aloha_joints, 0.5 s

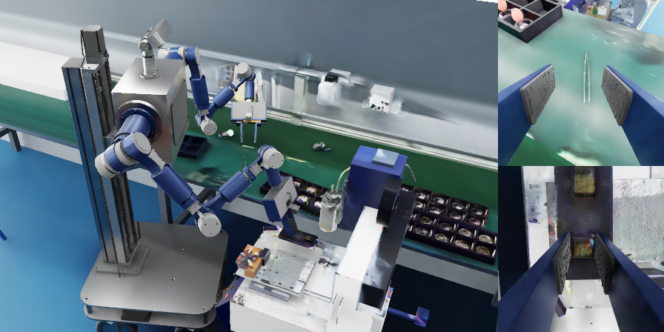R joints -53 89 60 -90 3 109 49, 501 -201 105, 32 -13 -94, -35 -94 1, 24. L joints -97 -89 62 -123 -65 132 68, 297 316 136, 6 -76 -64, -100 -8 0, 50. Camera 496 -1560 1296, -9 82 -56, 99 10 0
[-1.693, -1.545, 1.074, -2.148, -1.138, 2.302, 1.188, 0.58, -0.928, 1.551, 1.051, -1.575, 0.061, 1.899, 0.847, 0.28]

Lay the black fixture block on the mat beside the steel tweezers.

[-1.693, -1.545, 1.074, -2.148, -1.138, 2.302, 1.188, 0.58, -0.907, 1.564, 1.041, -1.657, 0.065, 1.999, 0.861, 0.00]
